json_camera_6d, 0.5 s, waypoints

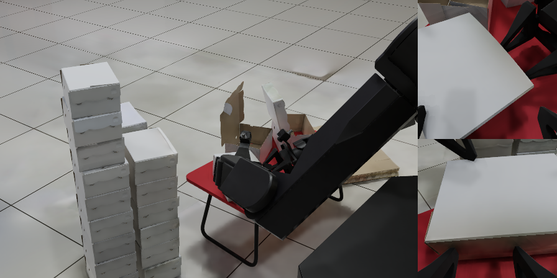R 162 99 1509, -89 45 -1, -24 -46 85, 49. L 101 98 1434, 24 15 96, 96 13 -26, 100. Camera 871, -1 -87 -49
{"right": {"position": [0.162, 0.099, 1.509], "rotation": [-0.380, -0.765, -0.520, -0.238, -0.463, 0.854], "gripper": 0.049}, "left": {"position": [0.101, 0.098, 1.434], "rotation": [0.163, -0.980, 0.116, 0.958, 0.129, -0.256], "gripper": 0.100}}

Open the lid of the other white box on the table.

{"right": {"position": [0.160, 0.098, 1.510], "rotation": [-0.378, -0.763, -0.525, -0.256, -0.459, 0.851], "gripper": 0.050}, "left": {"position": [0.103, 0.107, 1.438], "rotation": [0.167, -0.977, 0.133, 0.955, 0.128, -0.266], "gripper": 0.100}}
